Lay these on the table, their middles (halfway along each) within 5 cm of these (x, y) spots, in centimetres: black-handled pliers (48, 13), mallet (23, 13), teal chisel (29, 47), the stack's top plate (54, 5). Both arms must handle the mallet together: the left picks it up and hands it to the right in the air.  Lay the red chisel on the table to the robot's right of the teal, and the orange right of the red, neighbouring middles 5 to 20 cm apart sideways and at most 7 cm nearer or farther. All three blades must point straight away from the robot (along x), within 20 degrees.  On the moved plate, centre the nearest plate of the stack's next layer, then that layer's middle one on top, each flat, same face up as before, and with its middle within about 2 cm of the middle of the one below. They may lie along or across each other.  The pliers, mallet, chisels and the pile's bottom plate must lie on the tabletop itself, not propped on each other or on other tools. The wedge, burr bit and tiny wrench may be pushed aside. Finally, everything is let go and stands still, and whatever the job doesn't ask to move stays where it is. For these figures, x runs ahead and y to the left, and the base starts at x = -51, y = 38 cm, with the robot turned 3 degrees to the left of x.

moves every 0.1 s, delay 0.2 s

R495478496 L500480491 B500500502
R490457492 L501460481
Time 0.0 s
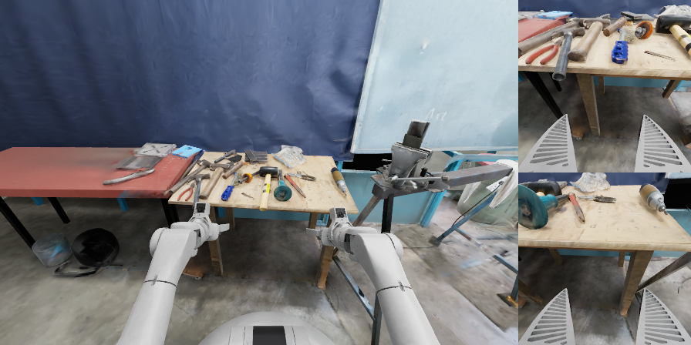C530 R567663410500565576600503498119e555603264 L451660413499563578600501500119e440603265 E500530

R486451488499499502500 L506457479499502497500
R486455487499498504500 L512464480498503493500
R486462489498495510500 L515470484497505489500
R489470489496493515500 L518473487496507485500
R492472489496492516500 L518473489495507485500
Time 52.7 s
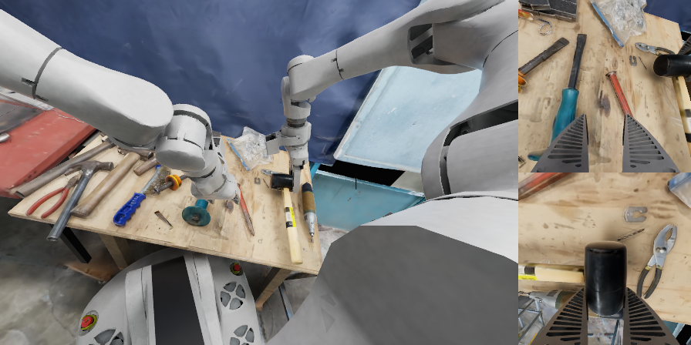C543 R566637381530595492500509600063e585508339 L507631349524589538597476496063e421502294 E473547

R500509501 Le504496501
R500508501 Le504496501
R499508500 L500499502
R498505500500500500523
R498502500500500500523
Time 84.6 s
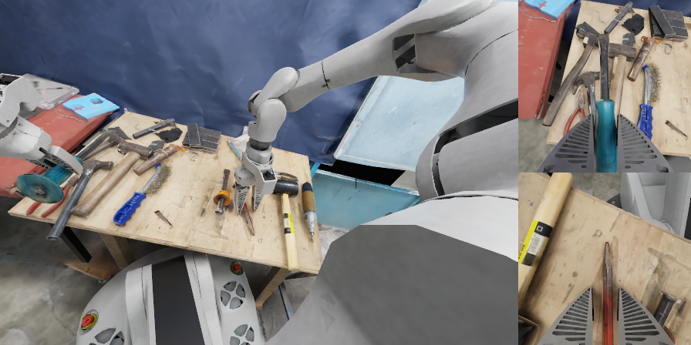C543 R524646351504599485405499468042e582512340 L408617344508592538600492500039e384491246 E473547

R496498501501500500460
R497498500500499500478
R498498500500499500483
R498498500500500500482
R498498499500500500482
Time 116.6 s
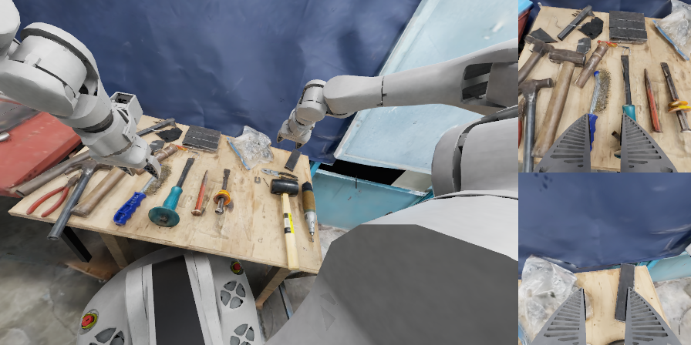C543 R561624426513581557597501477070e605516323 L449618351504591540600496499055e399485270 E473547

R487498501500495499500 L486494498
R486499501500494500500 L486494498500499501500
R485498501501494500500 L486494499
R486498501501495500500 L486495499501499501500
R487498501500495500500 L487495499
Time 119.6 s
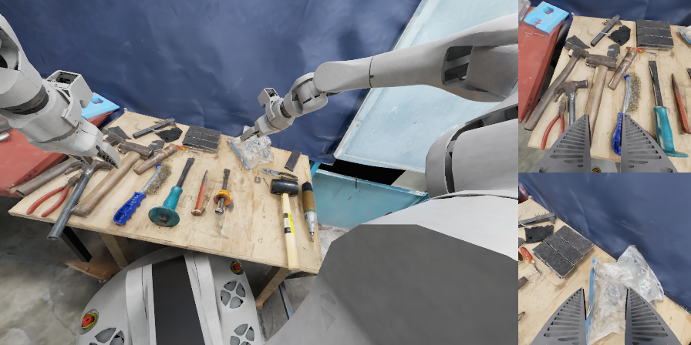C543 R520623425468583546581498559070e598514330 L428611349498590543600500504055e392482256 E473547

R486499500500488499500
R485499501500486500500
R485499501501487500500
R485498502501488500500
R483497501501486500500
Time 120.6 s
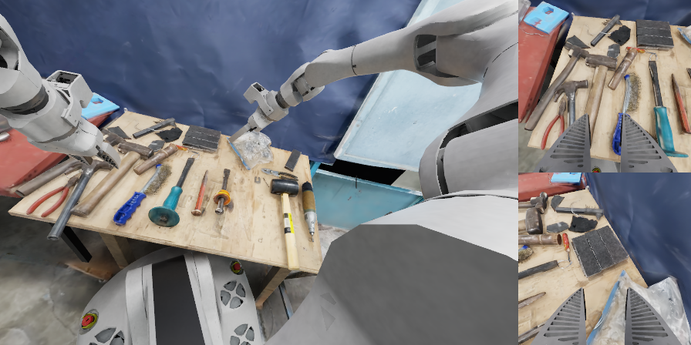C543 R505623425453584527546497589070e588512337 L428611349498590543600500504055e392482256 E473547

R491501500500491500500
R489500501501489500500
R489500500501489500500
R491500500501491500500
R493502501501494500500
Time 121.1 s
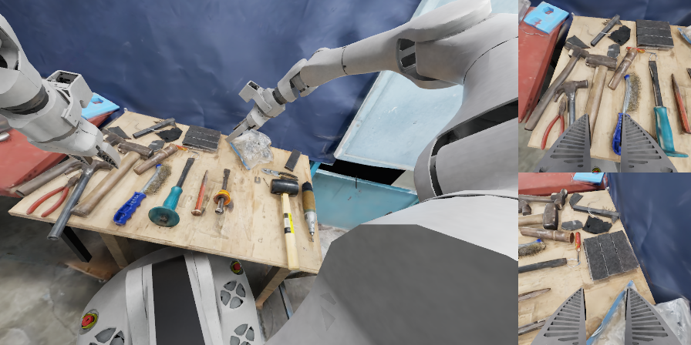C543 R501624424449584518530497595070e583516340 L428611349498590543600500504055e392482256 E473547

R494503500500497500500
R495503500
R495503500500498500500
R495503500
R495503500501498500500
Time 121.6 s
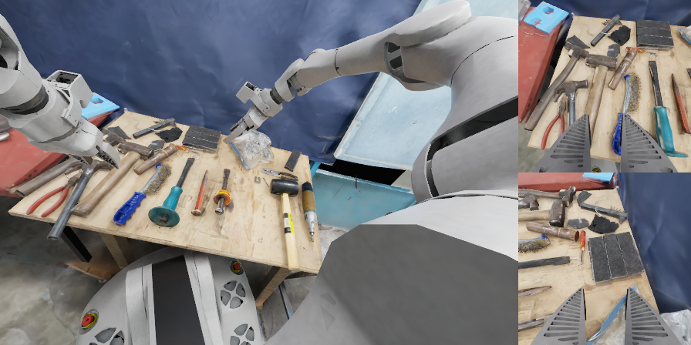C543 R500626424449585516526498597070e580517342 L428611349498590543600500504055e392482256 E473547

R495503500
R495502501501497501500
R495502502
R495503500
R495503499500498500500
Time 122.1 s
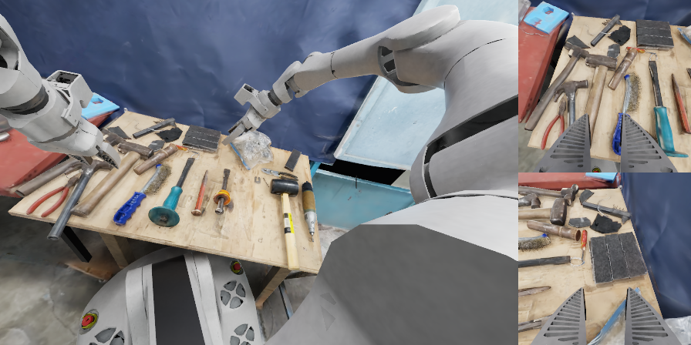C543 R499628424448584515524497597070e579519342 L428611349498590543600500504055e392482256 E473547

R495502501
R495503500501498500500
R496501500
R498499501
R498498501
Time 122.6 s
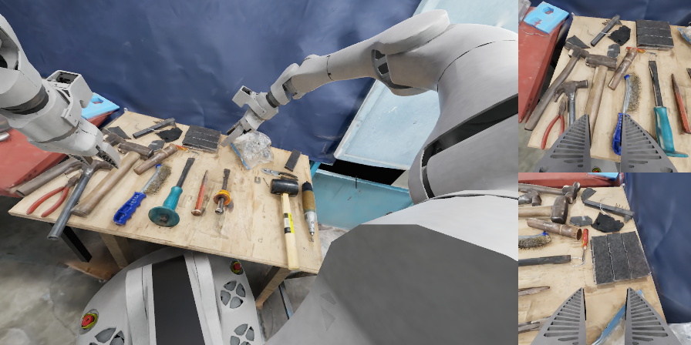C543 R497630424448585514522498598070e578520343 L428611349498590543600500504055e392482256 E473547

R498498501
R498498501
R498498502
R498498502
R499499501
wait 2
B504502506
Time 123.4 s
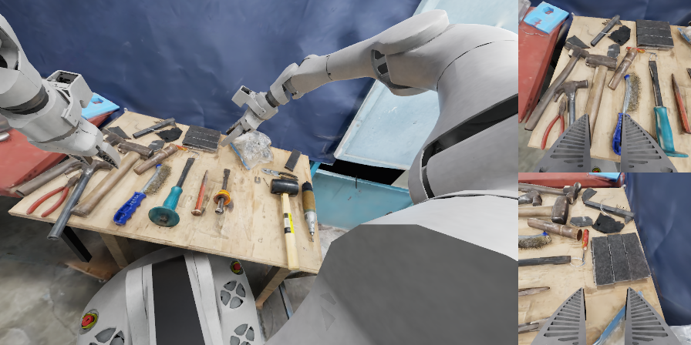C543 R497629424448584514521497598070e577521344 L428611349498590543600500504055e392482256 E473547

B506503511
B508505516
B509506519
B509506519
B509506519
B509506519
B509506519
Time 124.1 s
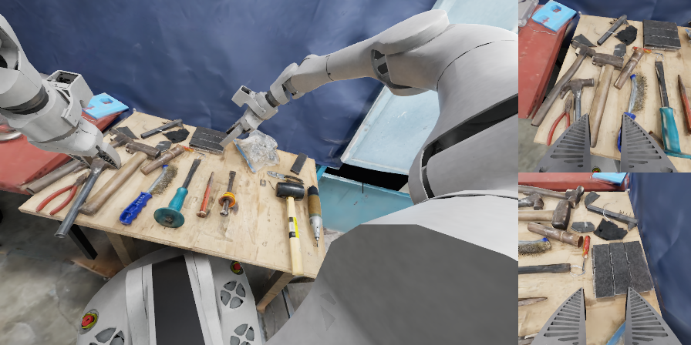C544 R491628424448584513519497598070e573520345 L423611347497590543600500507055e390481254 E473547

B509506520
B510506519
B510506519
B510506519
B508504514
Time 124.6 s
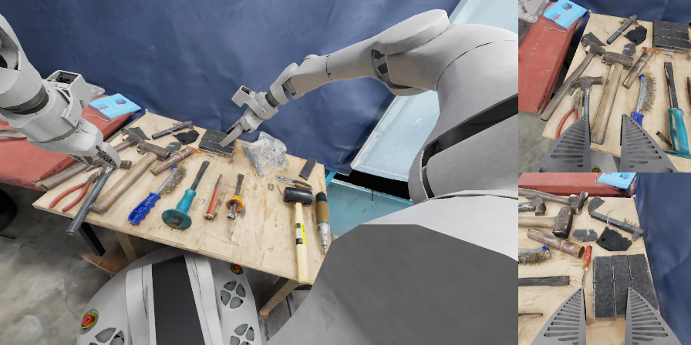C543 R489627427448584513520497598070e570518346 L420609351498590543600500505055e386479258 E473547

B506503509
hold
hold
hold
hold
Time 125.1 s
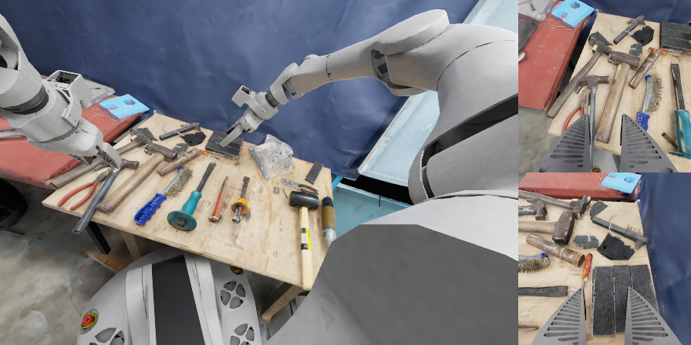C543 R495626421448584514521497598070e575517340 L426608346498590543600500504055e391479254 E473547

hold
R494500501
R488501502
R486501503
R487502502
R487502502
R487503502
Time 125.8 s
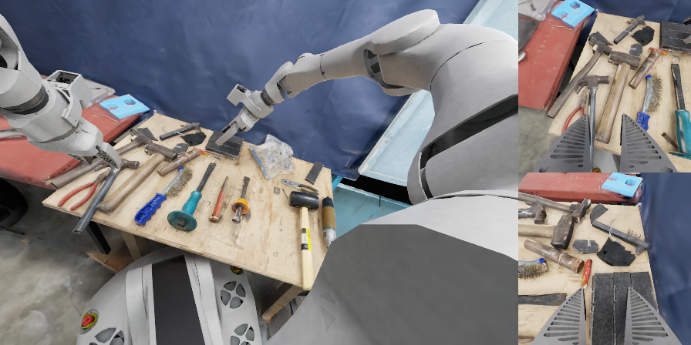C543 R491628423448584514520496598070e574521342 L428610346498590543600500505055e393481253 E473547

R487503502
R490502501
R490502501
R488502501
R487503500
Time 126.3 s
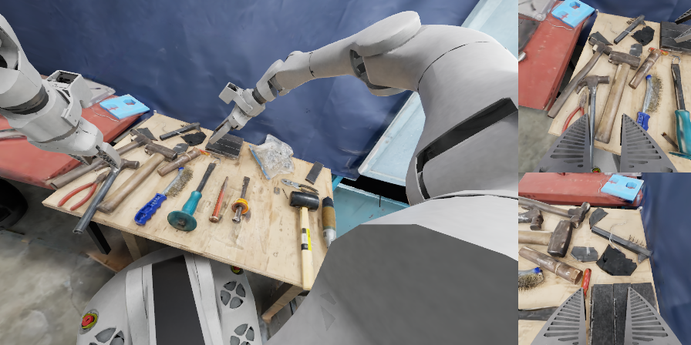C543 R485629424448584514520496598070e568523344 L428610346498590543600500505055e393481253 E473547

R487503500
R486503501
R486503500
R486504500498501500500
R490503499
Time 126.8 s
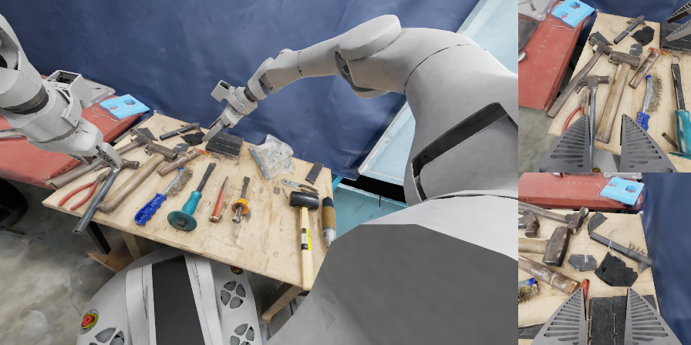C543 R478630426448584515520496598070e563526344 L428610346498590543600500505055e393481253 E473547

R494508499
R496512499
R495515498
R494515498
R495512498
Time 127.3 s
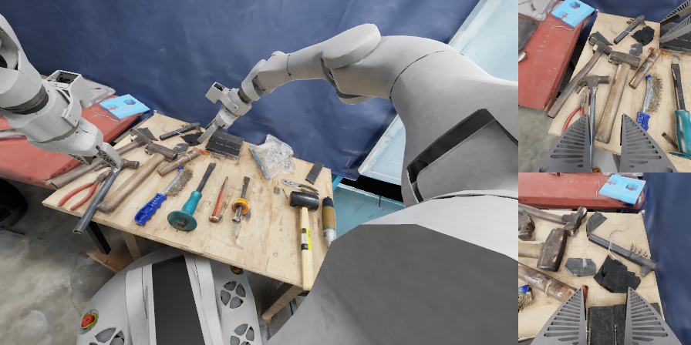C543 R475634426449585514521496598070e558530344 L428610346498590543600500505055e393481253 E473547

R497513497
R497513498
R498511498
R498505497
R499501497
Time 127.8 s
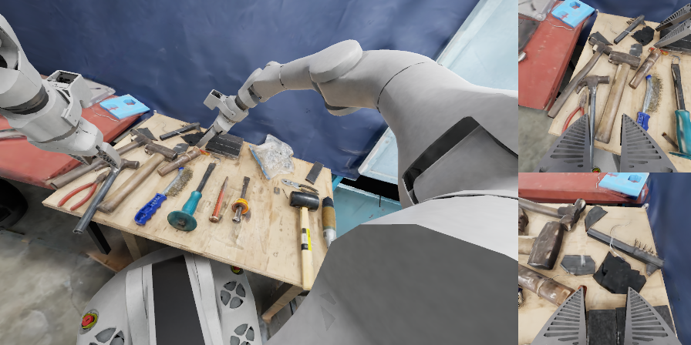C543 R474640427449585514521496598070e556535344 L428610346498590543600500505055e393481253 E473547

R505501496
R511501495
R513501497
R516501499e514499499
R518501499
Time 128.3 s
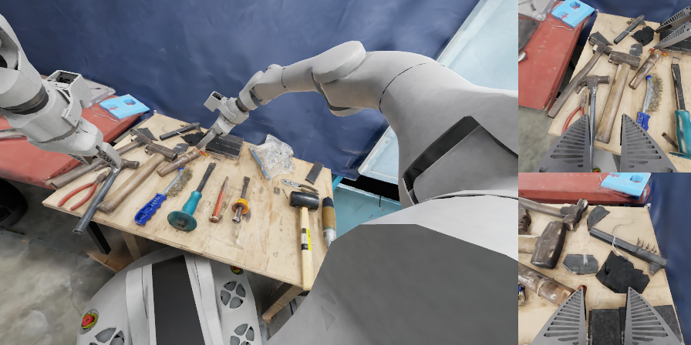C543 R476640425447584513520497598070e558535344 L428610346498590543600500505055e393481253 E473547

R516502498
R517502499
R519502499
R518502499
R518502499
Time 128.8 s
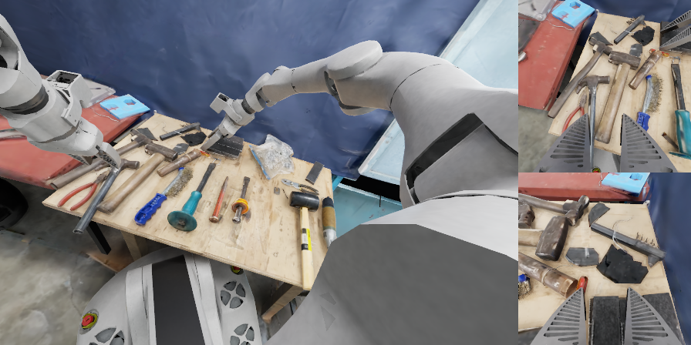C543 R480640424447584513521498598071e563534343 L428610346498590543600500505055e393481253 E473547

R519502499
R517502500
R510502498
R504502495500499499500
R504501496
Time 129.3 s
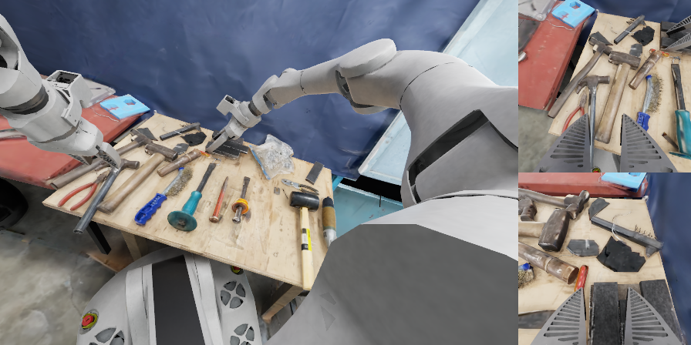C543 R485640423447584513521497598071e568532343 L428610346498590543600500505055e393481253 E473547

R505501499
R504501500500501499460
R504501500500501499460
R505501500500500499460
R504501500499500499460
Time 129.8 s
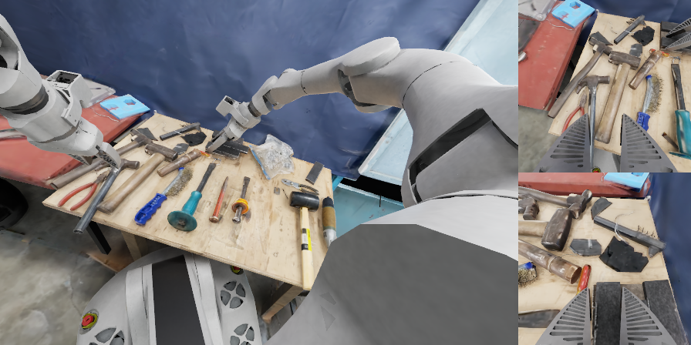C543 R485640422447584513520497598042e568531343 L428610346498590543600500505055e393481253 E473547

R503501500499500499460
R501502500500500500460
R501486497
R501469496
R510457501
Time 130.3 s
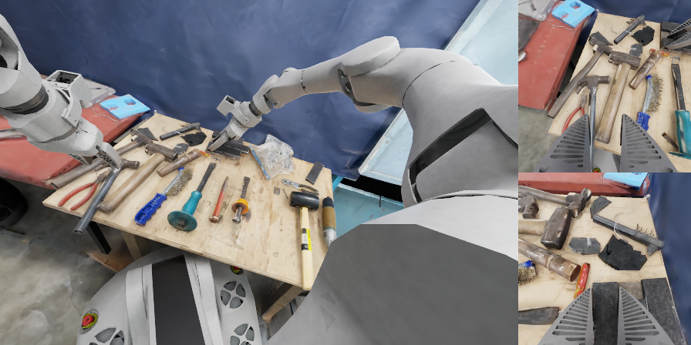C543 R486639420448585512520498598041e570529343 L428610346498590543600500505055e393481253 E473547

R518453505
R514470504e517489495
R502484504e507499497
R497494501
R497497500
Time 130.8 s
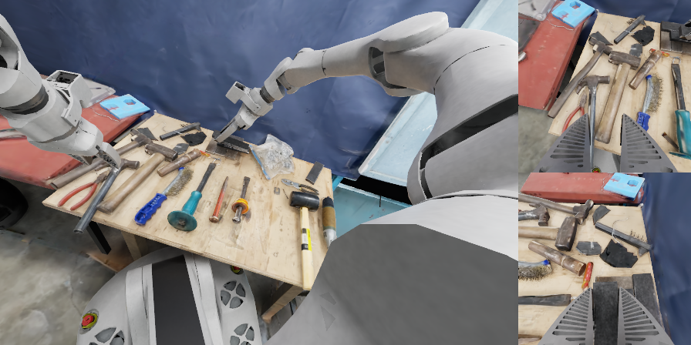C543 R492625421448585513520497598041e577521341 L428610346498590543600500505055e393481253 E473547

R497497500
R497496501
R496496501
R497497501
R498499500
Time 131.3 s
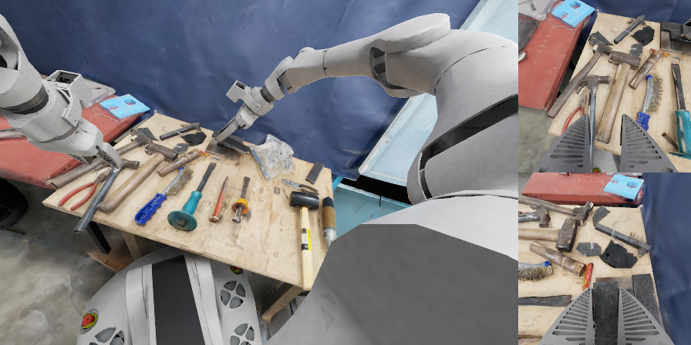C543 R492625421448584513520498598041e577521341 L428610346498590543600500505055e393481253 E473547

hold
hold
hold
hold
hold
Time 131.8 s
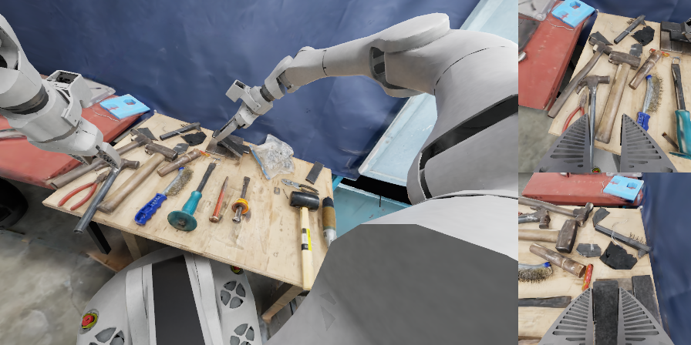C543 R492625421448584513520498598041e577521341 L428610346498590543600500505055e393481253 E473547

R506499500500501500490
R512498501
R517497503500502500490
R518498502
R518498501500502499490
R518498501
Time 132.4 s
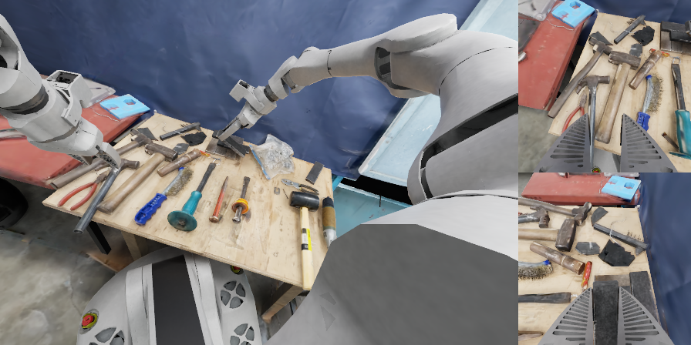C543 R497624421448584513522498598041e580521340 L428610346498590543600500505055e393481253 E473547

R518498502501502500490
R519499502
R518498503501502500490
R517498502
R517498501500502499490
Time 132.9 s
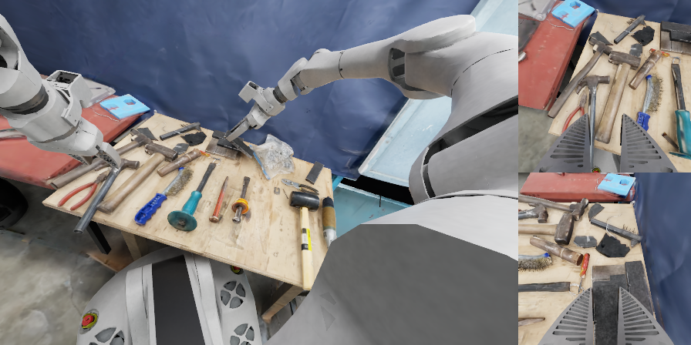C543 R504623422448584515524498597041e585520338 L428610346498590543600500505055e393481253 E473547

R517499501
R518499501500502500490e511503494
R519500500e512504493
R517499499
R517500499499502500490
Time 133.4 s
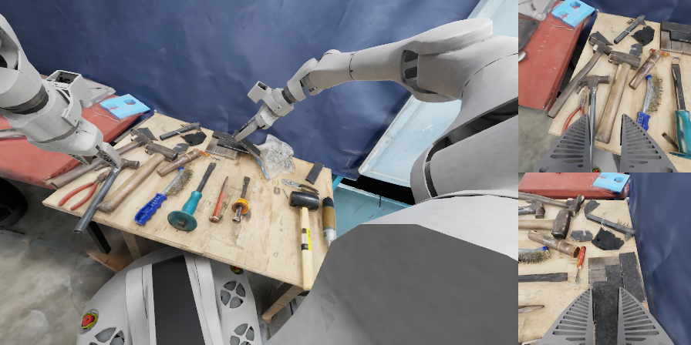C543 R512622422449584516526497596041e589520335 L428610346498590543600500505055e393481253 E473547

R517499500
R518501499500502499490
R517500499
R518500500500502500490
R519500499
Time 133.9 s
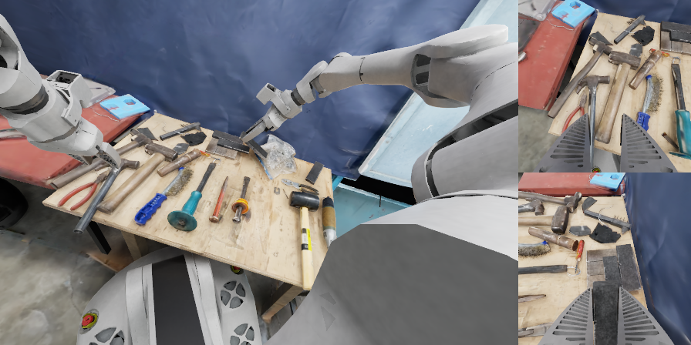C543 R518621422449584517528497596041e593520333 L428610346498590543600500505055e393481253 E473547

R518500498500502500490
R516500499
R517500500500502500490
R517500499
R517500498500502500490
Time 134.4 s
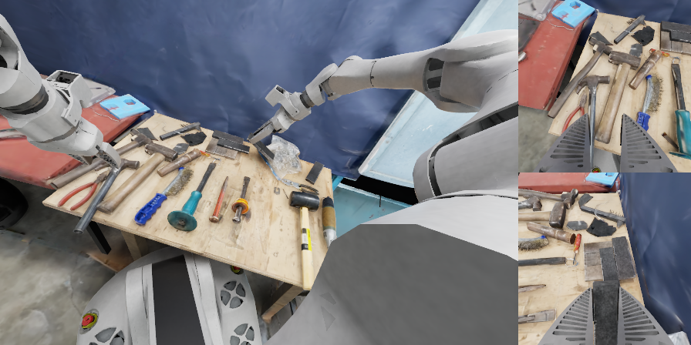C543 R526621422450584518531498595041e597520330 L428610346498590543600500505055e393481253 E473547

R516500498
R517500498501502500490
R517501498
R516500499500502500490
R516500499
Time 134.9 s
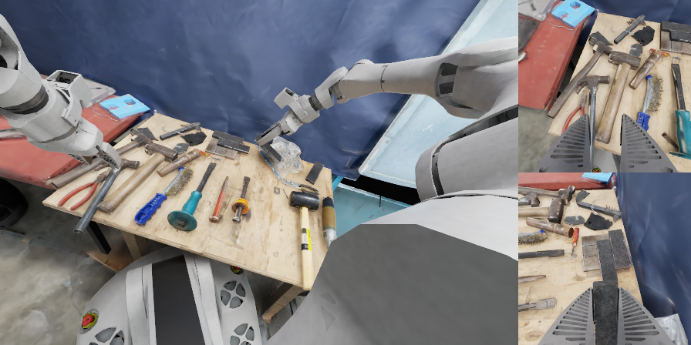C543 R534621421450584520534497594041e601520327 L428610346498590543600500505055e393481253 E473547

R517501499500502499490
R517501498
R517500498500502500490
R517501498
R517501498500502500490
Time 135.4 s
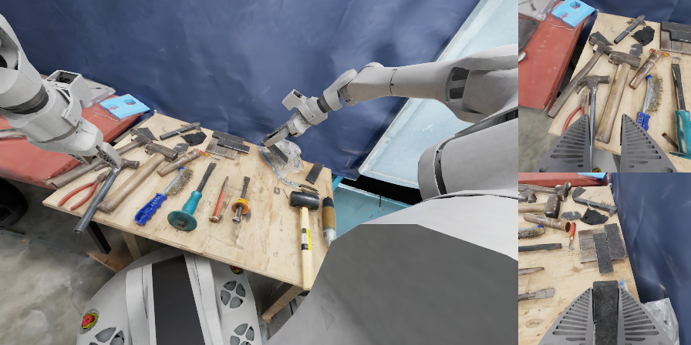C543 R542621421451585521536497593041e604521324 L428610346498590543600500505055e393481253 E473547

R517501498
R516501497500502500490
R516501497
R516500497500502500490
R516501498
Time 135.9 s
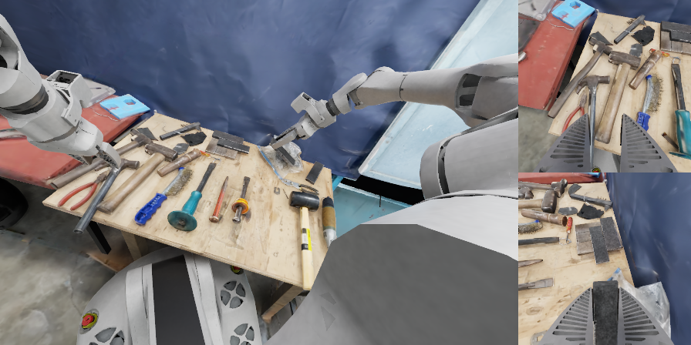C544 R550621420452585523539497592041e607522321 L428610346498590543600500505055e393481253 E473547

R516501498500502500490e503495496
R517502498e503495496
R512494505501502501490
R511496502
R515500498
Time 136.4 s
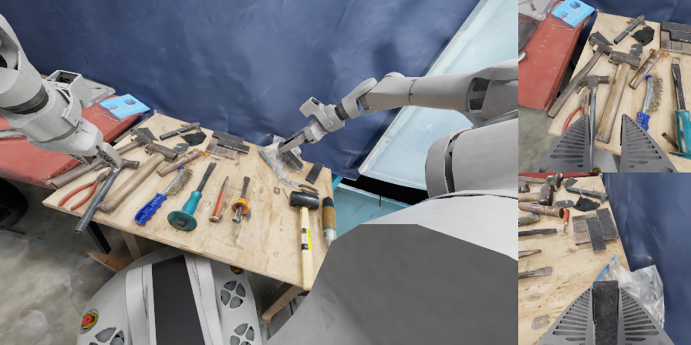C544 R557622419453585524541497591041e609522318 L428610346498590543600500505055e393481253 E473547

R516501498500502500490
R516502498
R516503498
R516505499500501500490
R516506499
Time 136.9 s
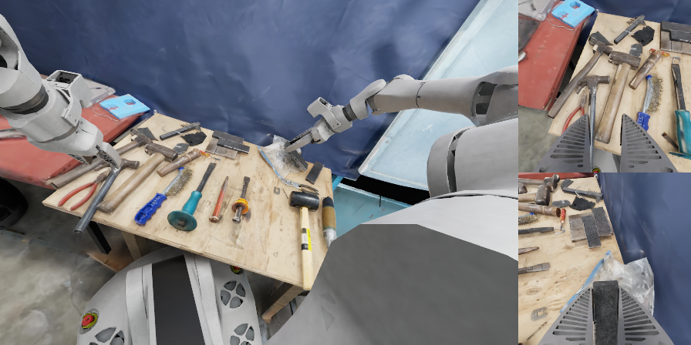C544 R564621419453584525543498590041e610523316 L428610346498590543600500505055e393481253 E473547

R516507497500501500490
R516506498
R516506498499502500490
R516507498
R514505498
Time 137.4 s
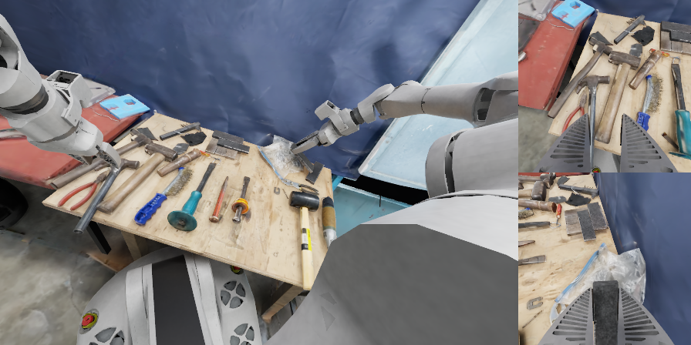C544 R572623420453584526545497589041e611524316 L428610346498590543600500505055e393481253 E473547

R514505500
R512505502500501500490
R512507501
R512507501500501500490
R512507501
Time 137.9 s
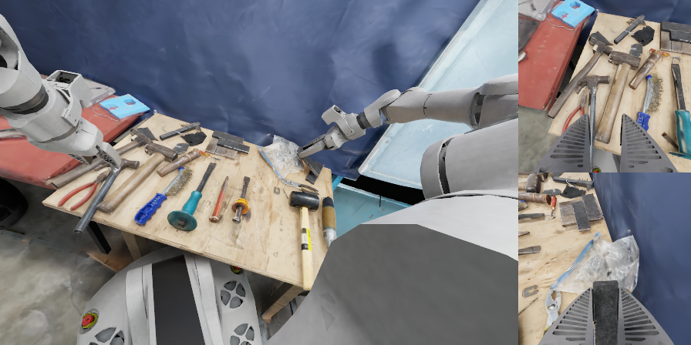C544 R579626420454585526546498589041e610526316 L428610346498590543600500505055e393481253 E473547

R512507501
R514508500500501500490
R513508500
R508510500
R505514500
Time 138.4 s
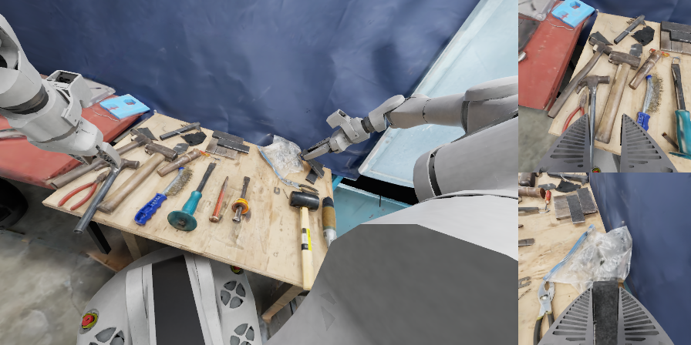C544 R586629421454585528548497588041e609529318 L428610346498590543600500505055e393481253 E473547

R504517498
R505518497
R504518497
R503514497
R502511496
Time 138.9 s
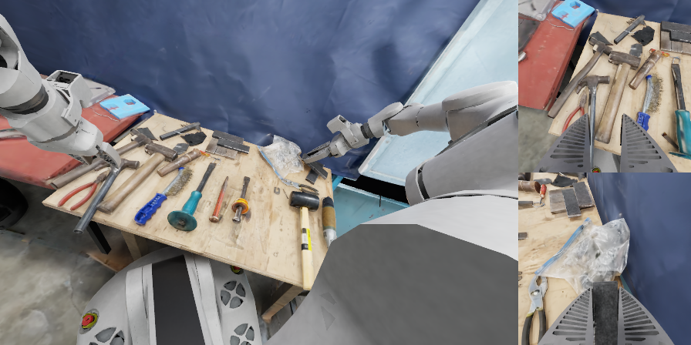C544 R587635422454584528548497588041e607532320 L428610346498590543600500505055e393481253 E473547

R501509497
R501509498
R501509498
R501507497499501500517e499498501
R501504497499501500517e500496501
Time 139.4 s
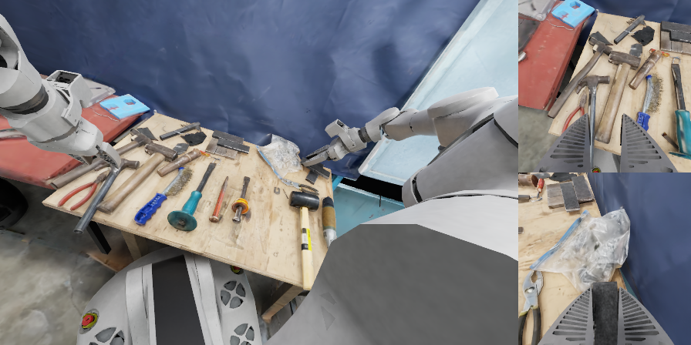C544 R588639422454584528548497588041e606534321 L428610346498590543600500505055e393481253 E473547

R500500500500500500516
R500500501501500500505
R502502499
R503502498
R503501499
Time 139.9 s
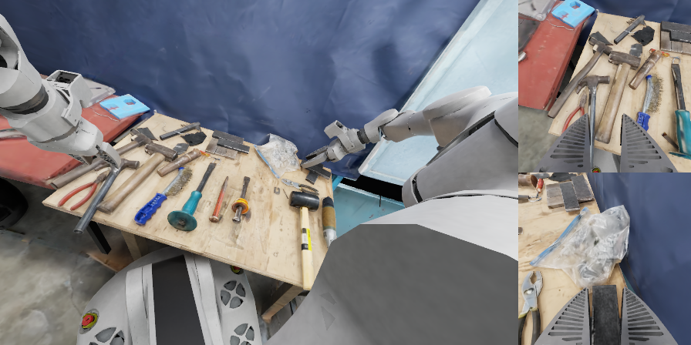C544 R587639421454584528548498588056e606533320 L428610346498590543600500505055e393481253 E473547

R501478499
R500455499
R478447510502499501500
R460455513502497501500
R466474510502497501500
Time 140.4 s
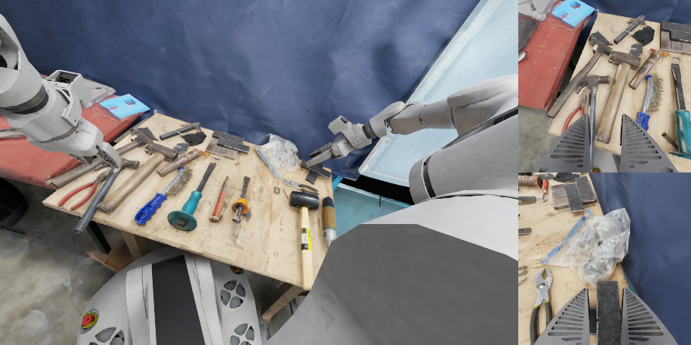C544 R586629420455586526547498588056e608527319 L428610346498590543600500505055e393481253 E473547

R478489507
R486499502500499499500
R486500501499498499500
R486500501e497503503
R484500501500498500500e498503502
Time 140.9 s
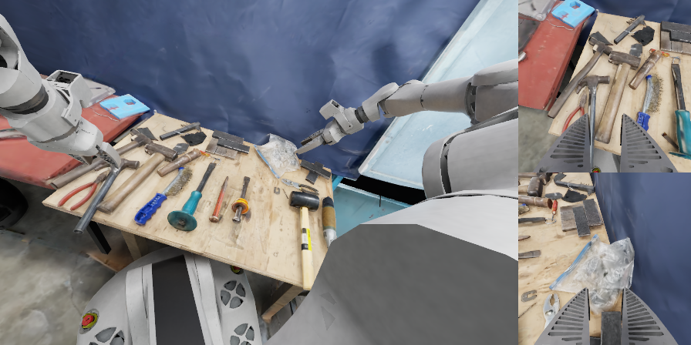C544 R573622423454585525542496590056e608522320 L428610346498590543600500505055e393481253 E473547

R487504497
R489503499500499499500
R488501500
R487500501499498499500
R486500501
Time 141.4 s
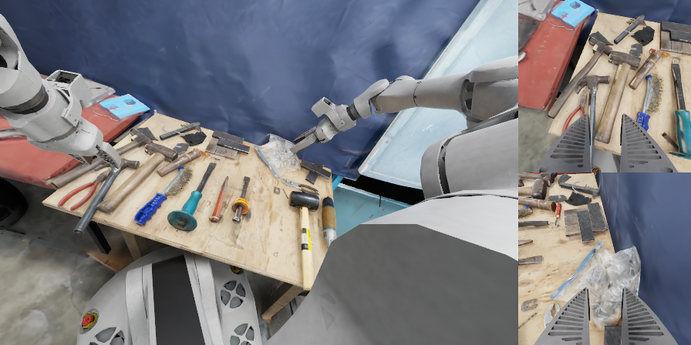C544 R566622423454585524540496592056e607521321 L428610346498590543600500505055e393481253 E473547

R484500501500498499500
R483500502
R483498503500499500500
R483497503500498500500
R486499502
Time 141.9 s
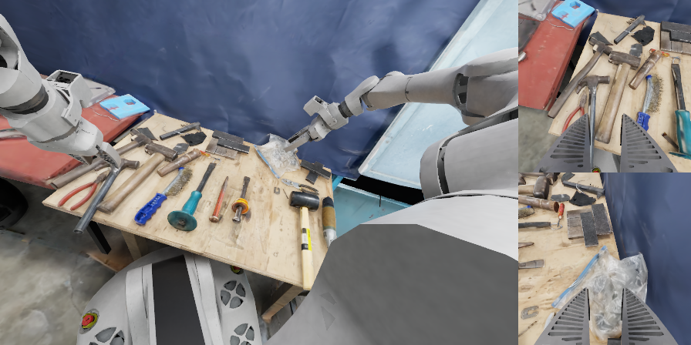C544 R560622424454586523537495593056e605520323 L428610346498590543600500505055e393481253 E473547

R486500502
R484500502500499500500
R483499502
R483499502500498500500
R483500501
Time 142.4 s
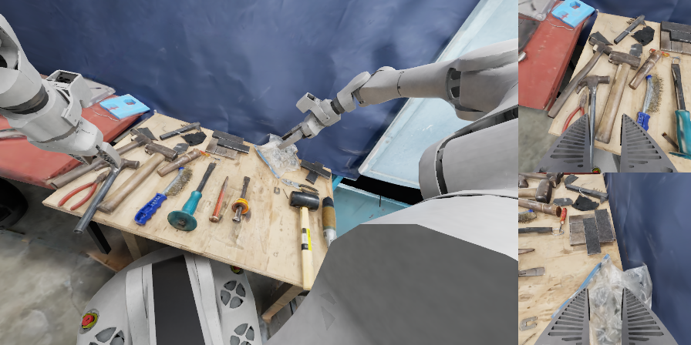C544 R552622425454586522535495594056e602519326 L428610346498590543600500505055e393481253 E473547

R483500501500498500500
R483499502
R485499502500499500500
R486500501500499499500
R484500501
